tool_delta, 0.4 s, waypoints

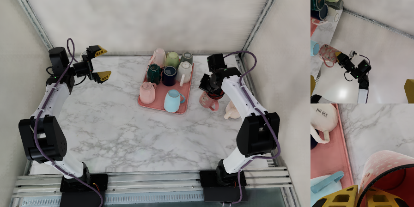R 252 803 547, -3 92 40, 90 20 -39, 7. L -194 658 577, 87 13 47, -4 -94 34, 93. Camera 967, 1 87 50, 100 -1 0

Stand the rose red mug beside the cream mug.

R474527514485486486493 L510483500501502493501
